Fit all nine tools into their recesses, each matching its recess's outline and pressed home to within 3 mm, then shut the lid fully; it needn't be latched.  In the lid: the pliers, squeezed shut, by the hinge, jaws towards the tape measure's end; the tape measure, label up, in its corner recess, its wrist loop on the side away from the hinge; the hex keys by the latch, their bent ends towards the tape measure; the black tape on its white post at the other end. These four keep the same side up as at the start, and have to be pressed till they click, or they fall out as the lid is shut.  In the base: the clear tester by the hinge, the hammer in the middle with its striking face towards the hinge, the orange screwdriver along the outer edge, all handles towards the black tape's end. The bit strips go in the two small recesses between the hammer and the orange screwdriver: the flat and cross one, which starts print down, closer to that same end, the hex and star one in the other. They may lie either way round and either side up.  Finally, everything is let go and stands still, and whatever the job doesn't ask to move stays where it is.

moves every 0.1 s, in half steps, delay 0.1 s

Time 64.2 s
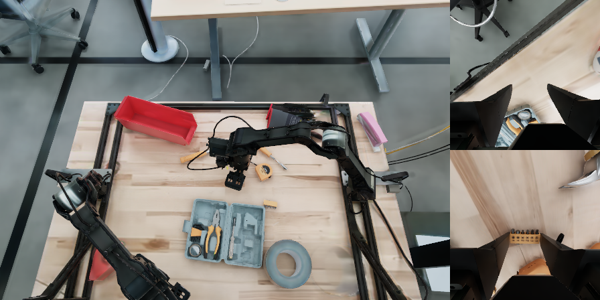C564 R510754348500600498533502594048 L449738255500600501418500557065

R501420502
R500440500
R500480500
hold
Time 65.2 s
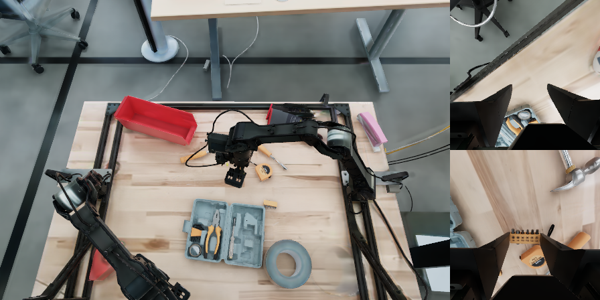C564 R510744345500600498532501595048 L449738255500600501418500557065

R497502342497484500490
R511502320497482500490
R528502320500482500490
R538502334500482500490
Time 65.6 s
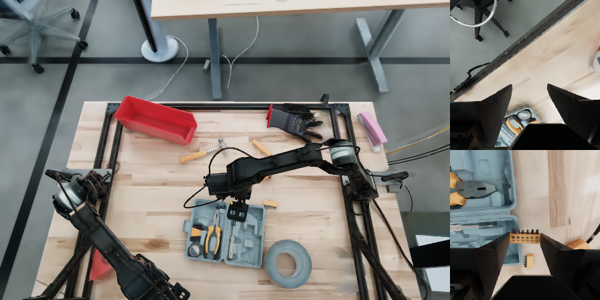C564 R511744315501600498521502598048 L449738255500600501418500557065

R541502369500486500490
R530502422500490500490
R513500471
R502500496
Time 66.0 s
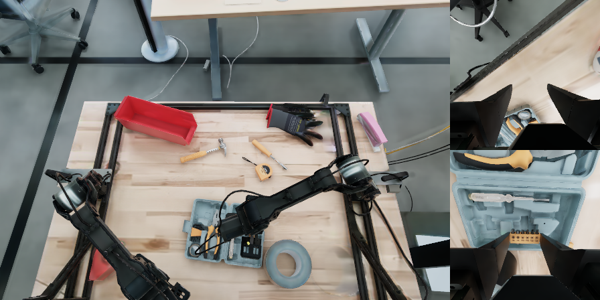C564 R518745292501600498513501599048 L449738255500600501418500557065

hold
hold
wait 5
R497512500
R497522500501498504490
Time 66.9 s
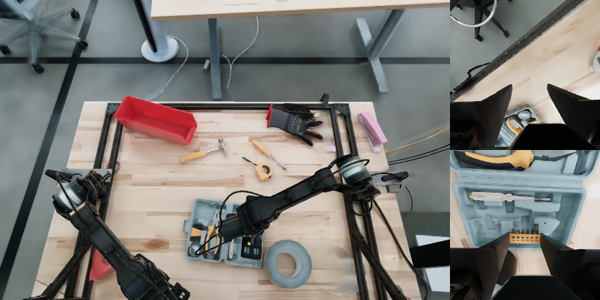C564 R518745292501600498513501599048 L449738255500600501418500557065

R500524503
R501516502
R500506500
R501506502
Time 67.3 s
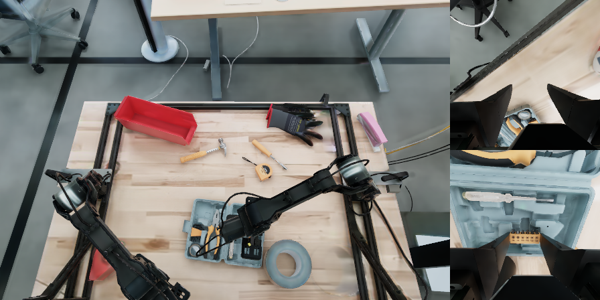C564 R518748292499600499512501599048 L449738255500600501418500557065

R500504500500500500514
R501504502
hold
R500502500500500500492
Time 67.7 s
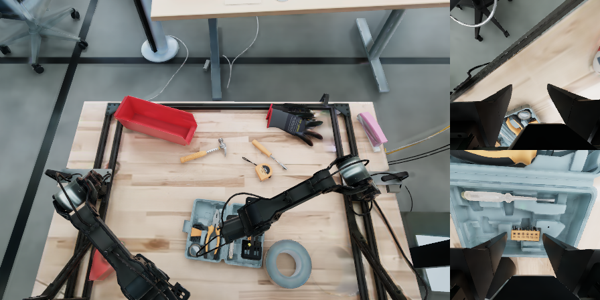C564 R517749292499600498512502599059 L449738255500600501418500557065

R501498502502500499491
R503492500502500499494
R502490499499500498473
R500492500500500500474
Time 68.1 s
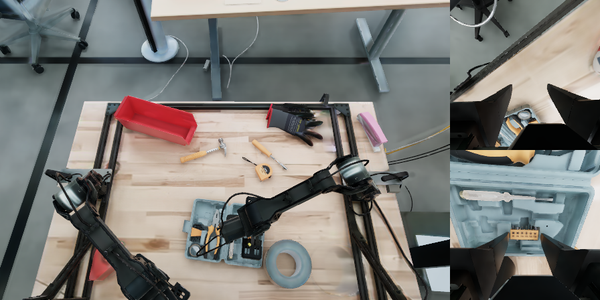C564 R518748293499600499512501599047 L449738255500600501418500557065

R498496501500500500484
hold
R499508498
R497512500
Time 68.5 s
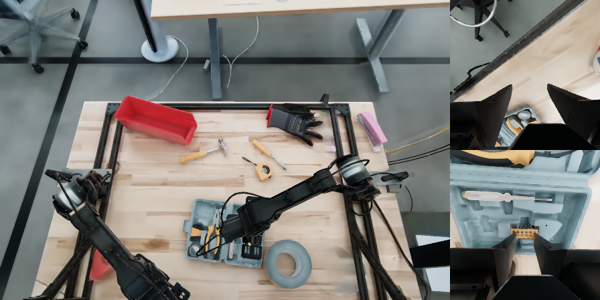C564 R518748293499600499512501599026 L449738255500600501418500557065

R500516500
R500516500
R500512500
R503508500
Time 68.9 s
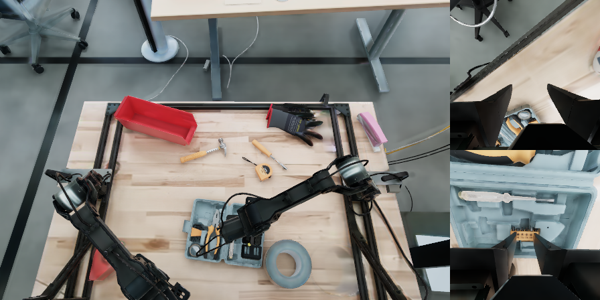C564 R517749293499600499512501599026 L449738255500600501418500557065

R503494500
R503482500
R503466500500500500540
R500452500498500501540
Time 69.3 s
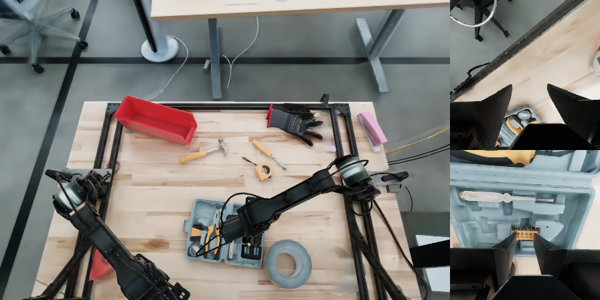C564 R518748293499600499512501599032 L449738255500600501418500557065

R500468500498500501535
R499488498500500500516
R500500500500500500506
hold
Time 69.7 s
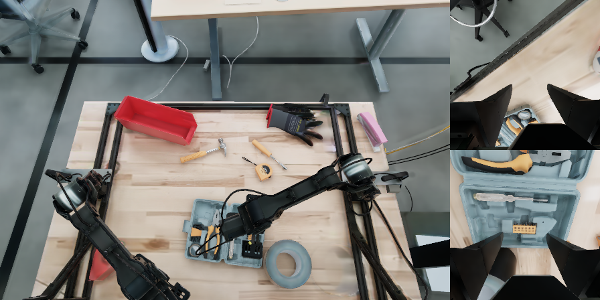C564 R518743293499600499512501599072 L449738255500600501418500557065

hold
hold
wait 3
R500500517503508500500
R497498561506530505500
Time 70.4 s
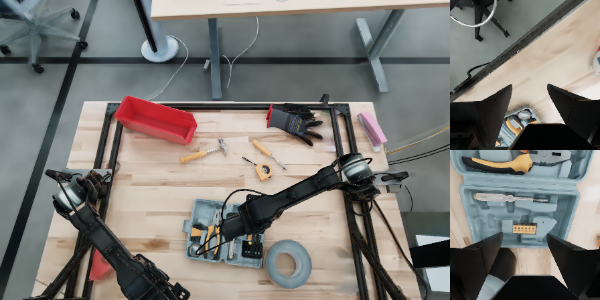C564 R518743293499600499512501599073 L449738255500600501418500557065

R504498618509558513500
R517498663513582518500
R536498684515592521500
R557500681516596523500
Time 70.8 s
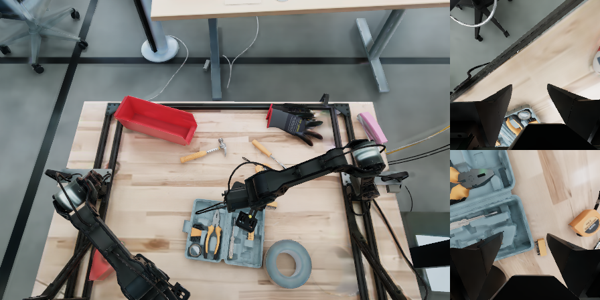C564 R519742317491599509552497585073 L449738255500600501418500557065

R569502660515590521500
R566502622513572518500
R547502575508544511500
R521502529504518505500
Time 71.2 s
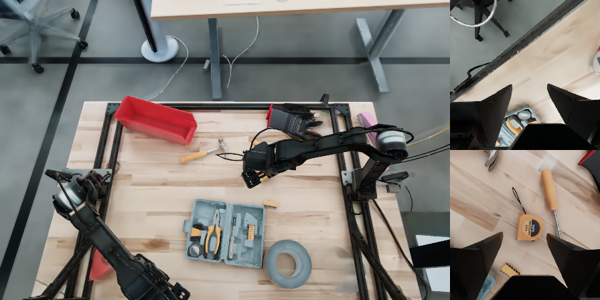C564 R531742346488596525589500545073 L449738255500600501418500557065

R504498505
hold
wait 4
R497512502
R497524502
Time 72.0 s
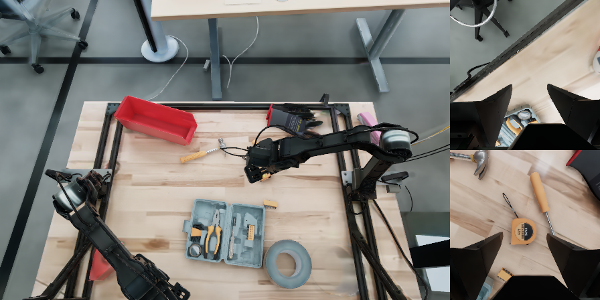C564 R532742348487595527591501541073 L449738255500600501418500557065

R498532504500502500500
R498524501
R500520503
R500522500
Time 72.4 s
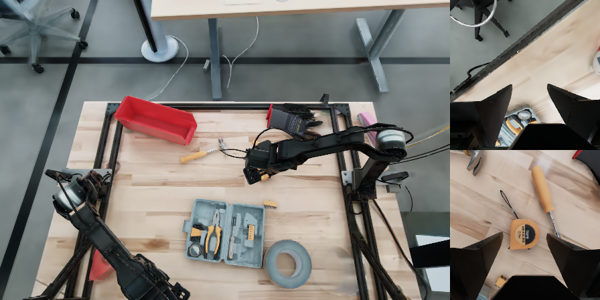C564 R532747348487595527592501540073 L449738255500600501418500557065

R500522500
R500518500
R502512499
R503510500
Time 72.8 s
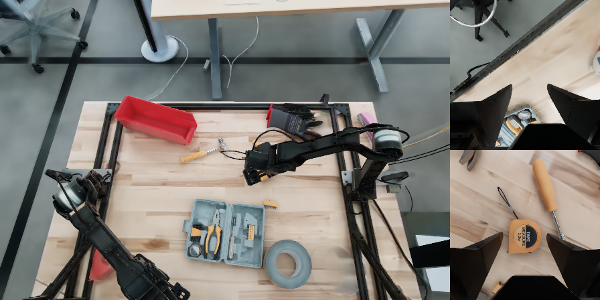C564 R532750348487595527592501540073 L449738255500600501418500557065

R500506500502500499472
R500504500502500499472
R500502500500500500483
R502502499499500498489
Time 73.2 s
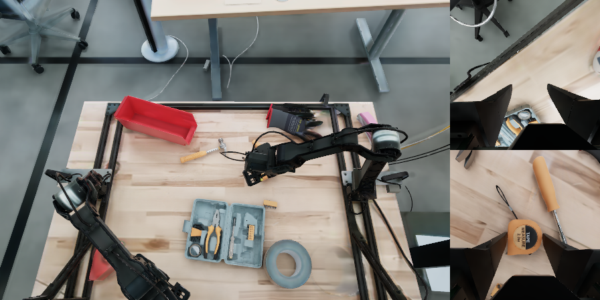C564 R532751348488595528592500540057 L449738255500600501418500557065

R502498499499500498489
R502494499500500500489
R503456500
R504422499
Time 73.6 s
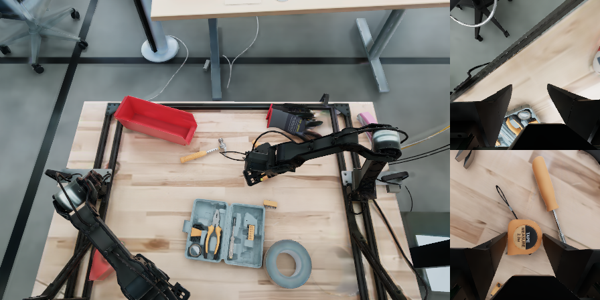C564 R532749348488595527592500540057 L449738255500600501418500557065

R502440499
R502480499
hold
hold
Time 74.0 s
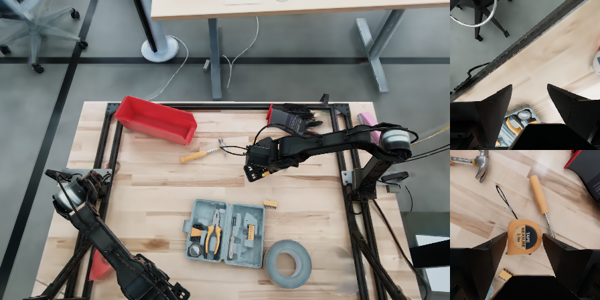C564 R532741348488595528592500540057 L449738255500600501418500557065

hold
R493498500500498500490
R475496493500490500490
R452492485499480498490
R431486476499470498490
R414484466499462498490
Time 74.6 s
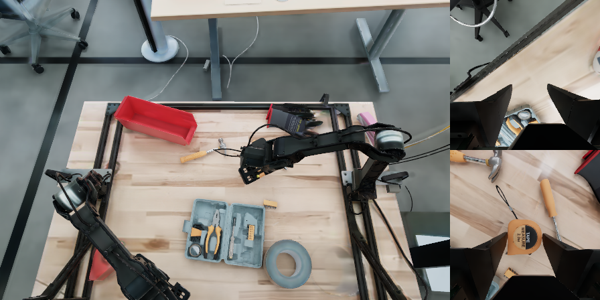C564 R526740346486596526588500548057 L449738255500600501418500557065

R401486455499454498490
R391488445500450500490
R391492438500448500490
R395498433500446500490
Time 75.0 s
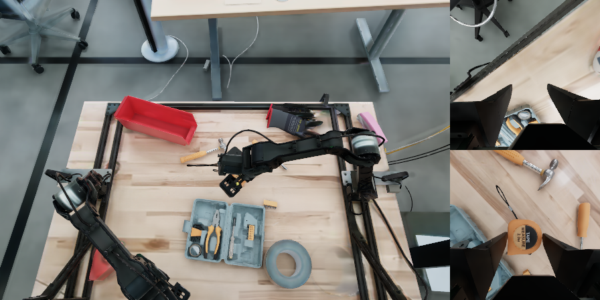C564 R506738337479596519569500573057 L449738255500600501418500557065

R401500428501446502490
R409502425502448503490
R420504427502452503490
R434508432501458502490
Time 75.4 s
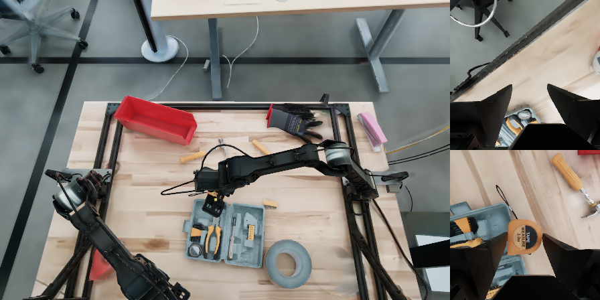C564 R487739323472596510538501593057 L449738255500600501418500557065

R449508443501464502490
R464506457501474502490
R480504475501484502490
R492502489501494502490
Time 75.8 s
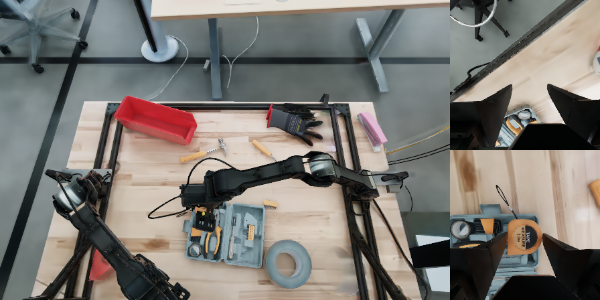C564 R478741312470595504516501599057 L449738255500600501418500557065

hold
hold
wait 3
R500510500
R498524501
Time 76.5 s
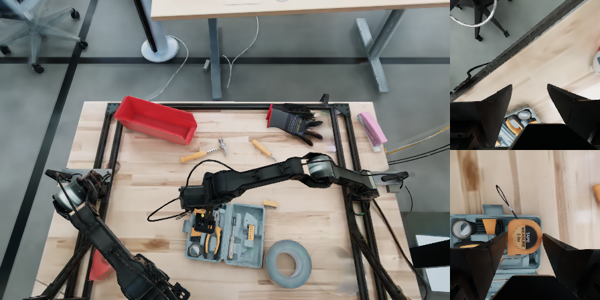C564 R477741312470595504515501599057 L449738255500600501418500557065

R499518498
R499516498
R499516498
R498516501
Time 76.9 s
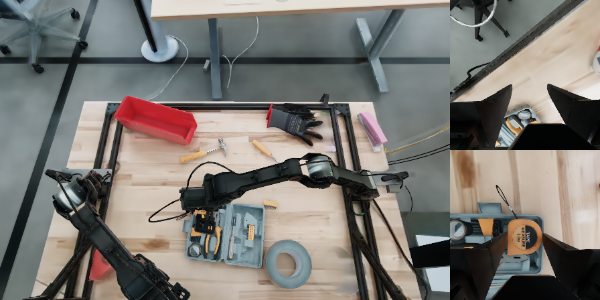C564 R477745312470595504515501599057 L449738255500600501418500557065

R499514498
R500510500
R500506500
R500504500500500500514
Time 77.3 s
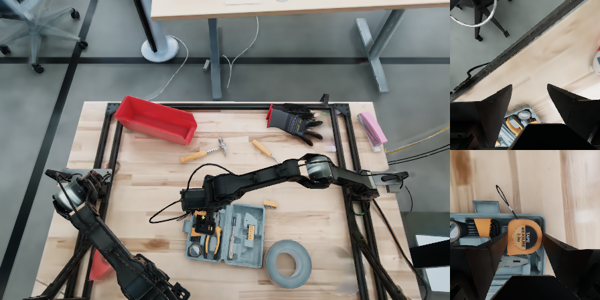C564 R477747312469595504515501599057 L449738255500600501418500557065

R500504500500500500505
hold
hold
R500494500
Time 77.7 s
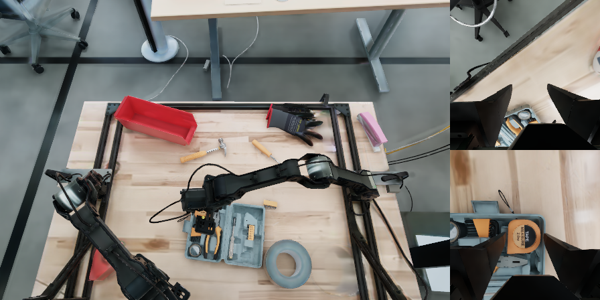C564 R477747312469595504515501599062 L449738255500600501418500557065

R500484497
R498484497501500502474
R497490500501500502474
R496496498498500501484
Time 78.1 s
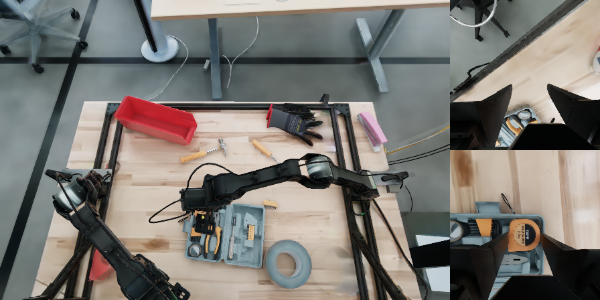C564 R477746312469595504515500599046 L449738255500600501418500557065

R496498498
R496506498
R497512500
R498514501
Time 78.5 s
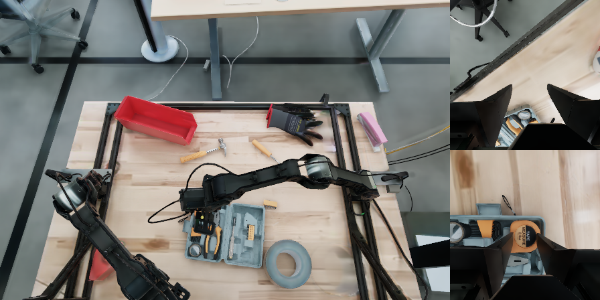C564 R476746312469595504515501599037 L449738255500600501418500557065

R500518500
R501518502
R501518502
R503514500
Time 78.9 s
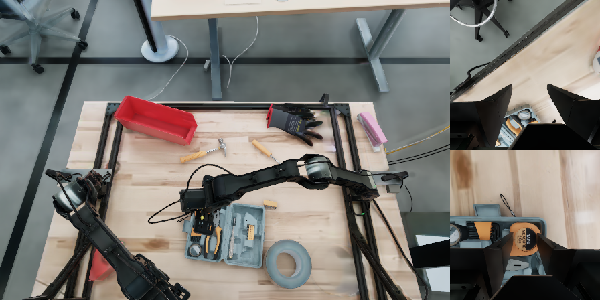C564 R475747312467594504515501599037 L449738255500600501418500557065

R504514499
R506496501
R507476500
R506470501500500497485
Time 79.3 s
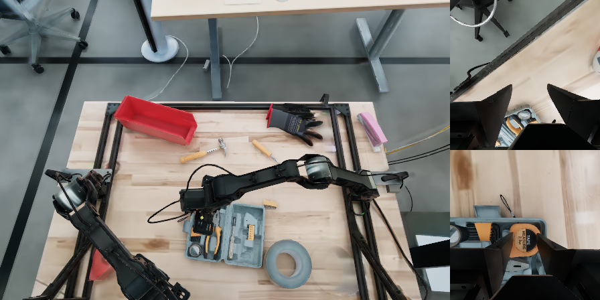C564 R476747312468595504515501599037 L449738255500600501418500557065

R503466500500500500485
R500478500501500502490
R500492500
hold
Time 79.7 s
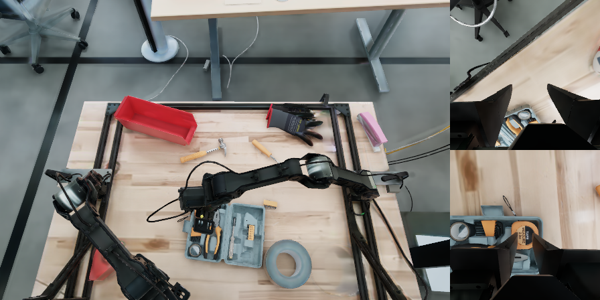C564 R476743312469595504515501599022 L449738255500600501418500557065

hold
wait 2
R505498511499502498500
R520496542499510496500
R546496585497518490500
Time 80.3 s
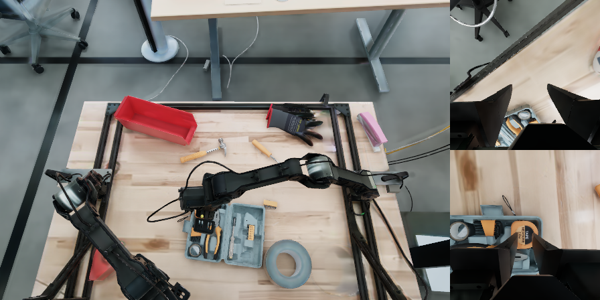C564 R477742313470595504516501599021 L449738255500600501418500557065

R574496617495526486500
R602498634493532483500
R628500637493538480500
R647500628492540481500
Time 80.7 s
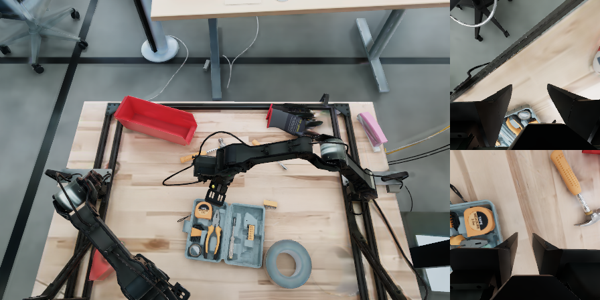C564 R493741336480598506535501594021 L449738255500600501418500557065

R660504612492542481500
R662508588490540483500
R652510560488536484500
R634510539489530488500
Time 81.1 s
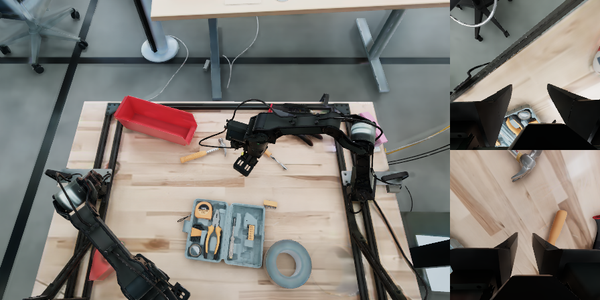C564 R524741357494600504559500580021 L449738255500600501418500557065

R601508521491524491500
R563506509495514494500
R524502502498506497500
R506500501
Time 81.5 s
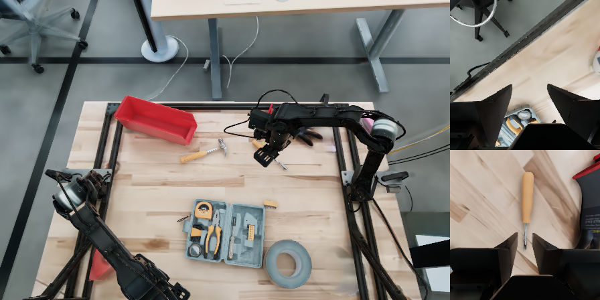C564 R541742361500600499570500571021 L449738255500600501418500557065

hold
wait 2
R498512501
R498524501
R500530503
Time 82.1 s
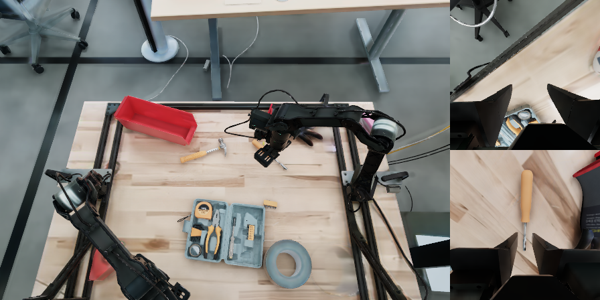C564 R541743361500600499570500571021 L449738255500600501418500557065

R500522503
R500522503
R498526501
R498528501
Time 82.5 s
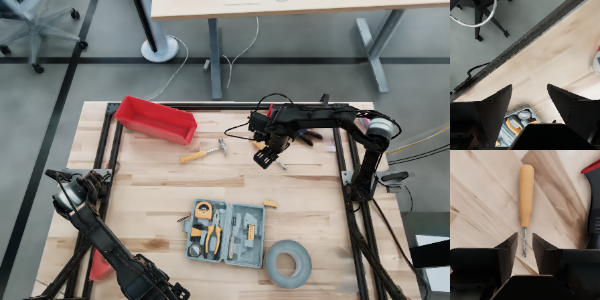C564 R541748362500600499571500571021 L449738255500600501418500557065

R498522501
R501518502
R501512502
R502508499
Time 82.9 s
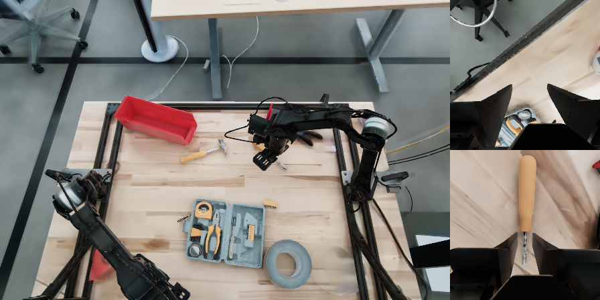C564 R541752362500600499571500571021 L449738255500600501418500557065

R500504500500500500479
R500502500501500502479
R500502500500500500490
hold
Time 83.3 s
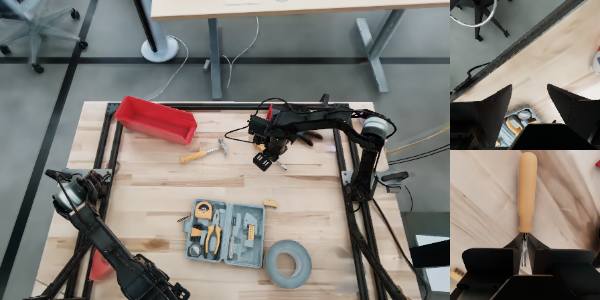C564 R541753362500600499571501571005 L449738255500600501418500557065

R500498500
R500494500
R500456500
R503420500
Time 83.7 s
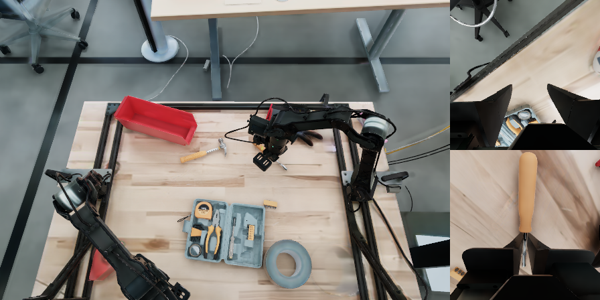C564 R541751362500600499571500571005 L449738255500600501418500557065

R503440500
R502478499
hold
hold
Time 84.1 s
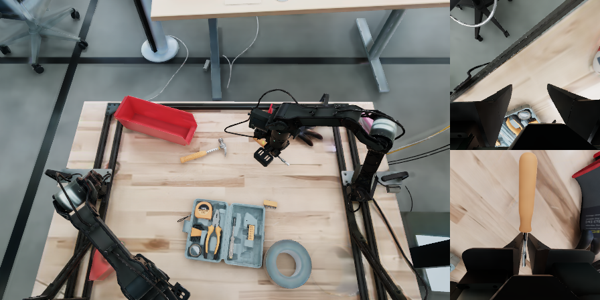C564 R541743362501600499571500571005 L449738255500600501418500557065

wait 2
R496500498501496502496
R490500490500486500496
R481500477500472500496
R471498464500460500496
R466500453502448499496
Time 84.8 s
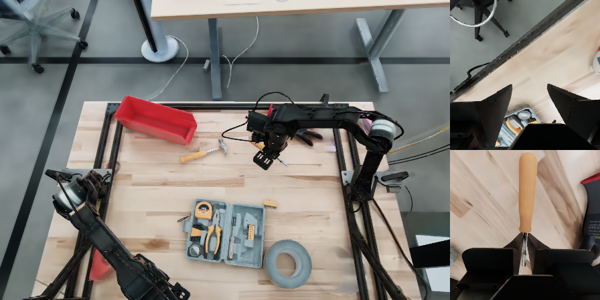C564 R539742359500600499561501579005 L449738255500600501418500557065

R461500442502436499496
R458500432502428499496
R457498423502422499496
R460500413502416499496
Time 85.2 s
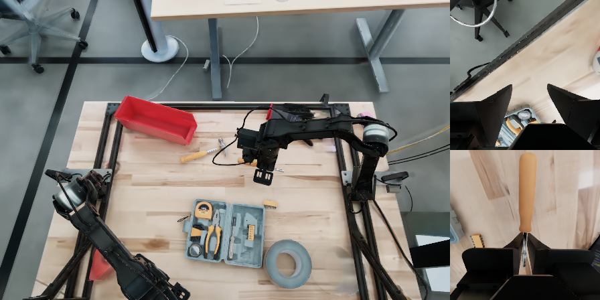C564 R531742347500600499520501598005 L449738255500600501418500557065

R462500406503412500496
R467500400503408500496
R472500397501408502496
R480500394502410499496
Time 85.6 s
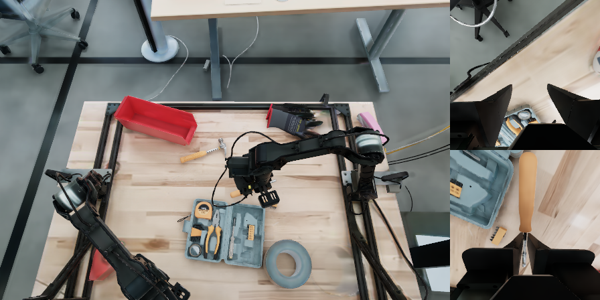C564 R524742328500600500460500592005 L449738255500600501418500557065

R485502397502414499496
R491500398502418499496
R498502405501424502496
R501502416501432502496
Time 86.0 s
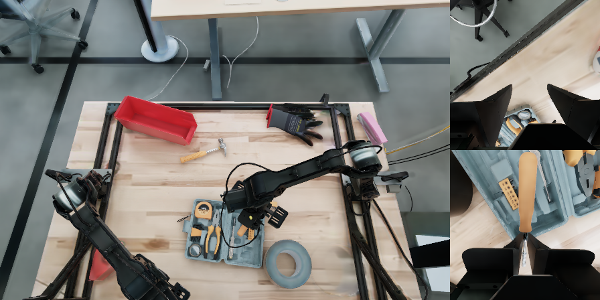C564 R522743308500600500415500553005 L449738255500600501418500557065

R506502427502442499496
R506502439502454499496
R506502456500466500496
R504502475500480500496
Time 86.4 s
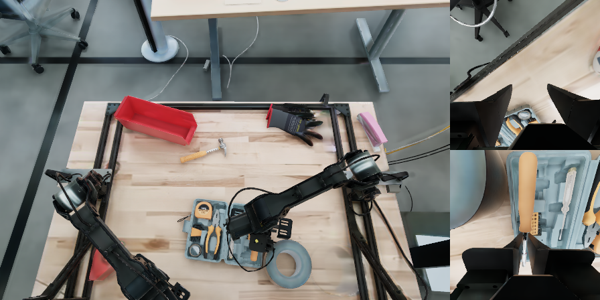C564 R523743294501600500402501518005 L449738255500600501418500557065

R501500492500492500496
hold
hold
hold
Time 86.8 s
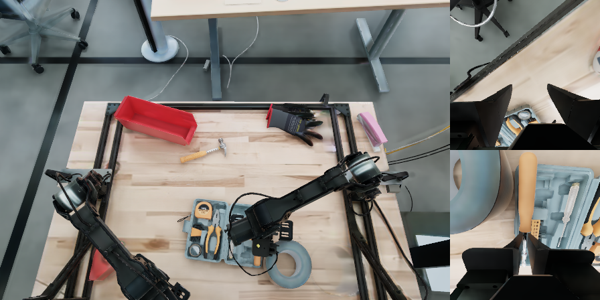C564 R523743292500600500401500512005 L449738255500600501418500557065

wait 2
R501510504
R500520507503500500496
R499524506
R500522503
R500518500
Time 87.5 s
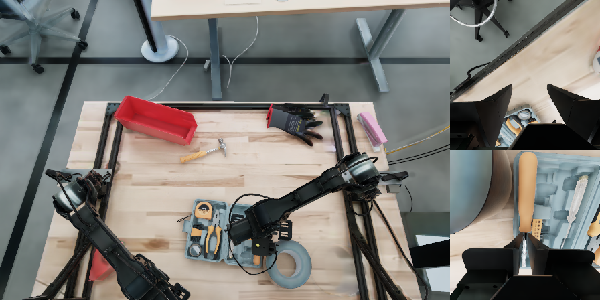C564 R523747293500600501401500512005 L449738255500600501418500557065

R502516499
R499510496
R499504491
R501502494500500500514
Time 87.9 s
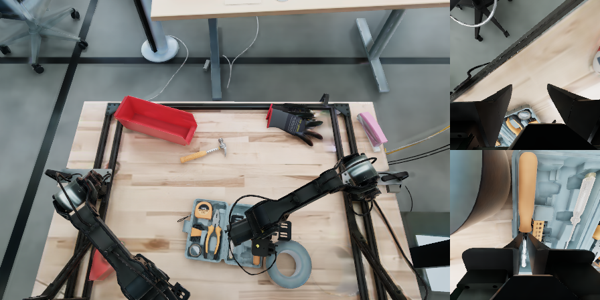C564 R523749293500600501401500512005 L449738255500600501418500557065

R500502497500498500506
hold
hold
hold
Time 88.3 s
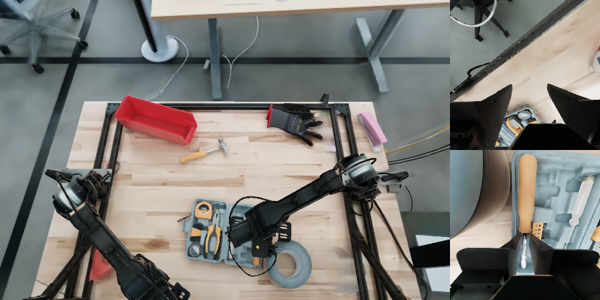C564 R523749292500600501401499512011 L449738255500600501418500557065

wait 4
R503484500
R503466500
R499472488
R495486476
